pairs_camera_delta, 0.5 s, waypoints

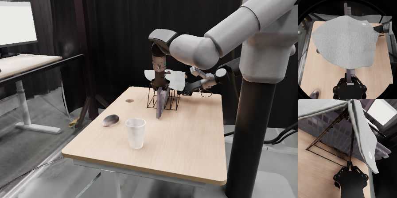R 179 -38 1338, -87 35 34, -4 -74 67, 5. L 58 -34 1117, 7 75 65, 98 8 -19, 15. Camera 501, 0 -93 -37

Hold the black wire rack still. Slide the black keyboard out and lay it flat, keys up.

R: position x=+0 y=+0 z=-1 rotation rx=+0.0 ry=-0.1 rz=+0.0 grip=-5 | L: position x=-21 y=+69 z=-181 rotation rx=-1.2 ry=-3.3 rz=-1.4 grip=-15
